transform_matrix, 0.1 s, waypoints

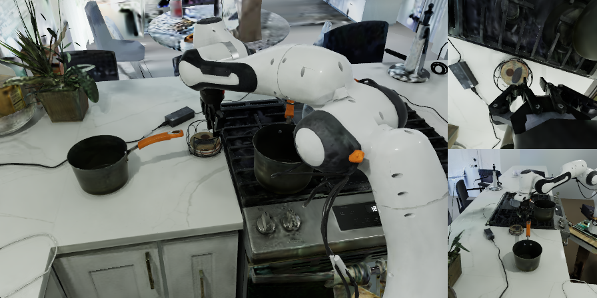R 695 -237 115, 1 -3 -100, -90 44 -2, 39. Camera 79 488 762, 49 -62 -61, -78 -62 0
matrix: -0.439 -0.898 0.007 0.695 -0.898 0.439 -0.033 -0.237 0.027 -0.021 -0.999 0.115; gripper: 0.039

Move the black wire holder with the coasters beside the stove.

matrix: -0.438 -0.899 0.024 0.699 -0.899 0.437 -0.015 -0.237 0.003 -0.028 -1.000 0.112; gripper: 0.040
